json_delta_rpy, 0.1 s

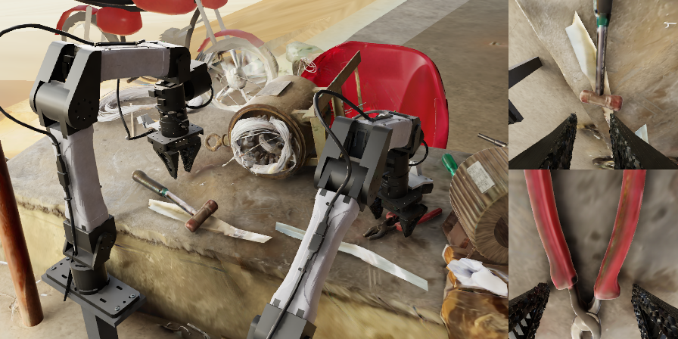R 508 -187 13, 11 -7 -99, -31 -95 3, 85. L 267 210 131, -3 -7 -100, 98 -21 -1, 35. Camera -459 -501 757, 69 49 -53, 58 -82 0

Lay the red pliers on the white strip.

{"right": {"position": {"x": 0.1, "y": -0.2, "z": -0.9}, "rotation": {"roll": 0.1, "pitch": 0.0, "yaw": 0.0}}, "left": {"grip": 0.38}}
